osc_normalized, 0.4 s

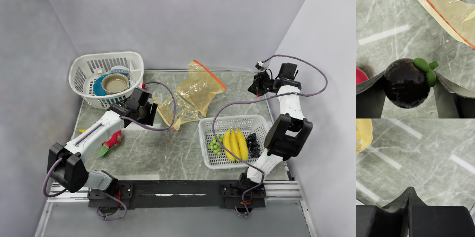R 451 -368 207, 67 48 -57, 57 -82 -3, 0. L 299 150 172, 57 -15 -81, -28 -96 -1, 63. Camera -174 12 962, 51 -2 -86, -1 -100 1

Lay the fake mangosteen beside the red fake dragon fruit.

[0.197, 0.129, -0.146, 0.038, -0.035, 0.117, 1.00, -0.103, 0.199, -0.170, 0.005, -0.010, 0.039, 0.47]
